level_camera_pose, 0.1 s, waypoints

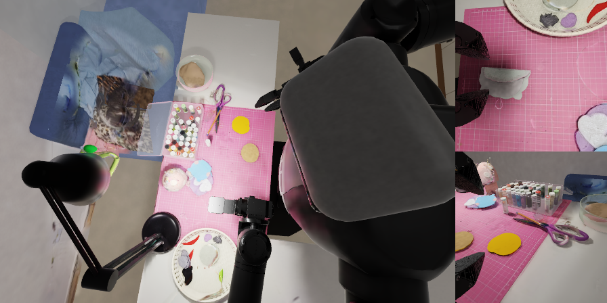R 123 769 315, -77 57 -26, 54 82 19, 85. L 73 818 -75, 0 99 -13, 13 13 98, 45. Camera 882, 0 98 19, 100 0 0
R531692329423557474554582519085 L518705231500599487513513598045

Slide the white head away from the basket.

R531692329422558474554582519085 L515707228497598480515520597044
